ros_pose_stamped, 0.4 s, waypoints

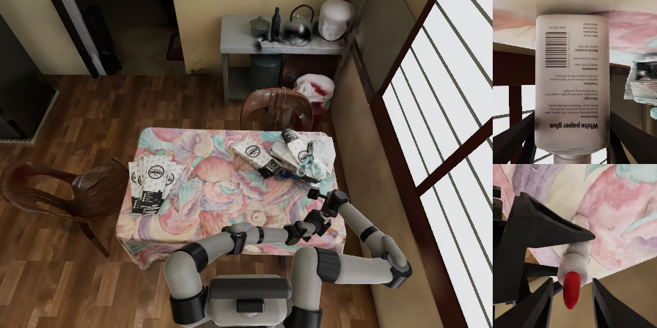R 397 -366 132, -1 1 -100, 87 -49 -1, 34. L 400 -364 80, 61 -65 -45, 73 68 1, 55. Camera -117 24 1318, 54 -3 -84, -1 -100 2
right_pose: {position: {x: 0.3971, y: -0.3656, z: 0.1324}, orientation: {x: -0.864, y: -0.504, z: 0.001, w: 0.004}}
right_gripper: {position: 0.0338}
left_pose: {position: {x: 0.4000, y: -0.3641, z: 0.0796}, orientation: {x: 0.340, y: 0.781, z: -0.206, w: 0.482}}
left_gripper: {position: 0.0546}

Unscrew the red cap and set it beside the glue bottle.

right_pose: {position: {x: 0.3994, y: -0.3600, z: 0.1312}, orientation: {x: -0.863, y: -0.505, z: 0.002, w: 0.005}}
right_gripper: {position: 0.0000}
left_pose: {position: {x: 0.4004, y: -0.3636, z: 0.0793}, orientation: {x: 0.340, y: 0.781, z: -0.205, w: 0.482}}
left_gripper: {position: 0.0424}
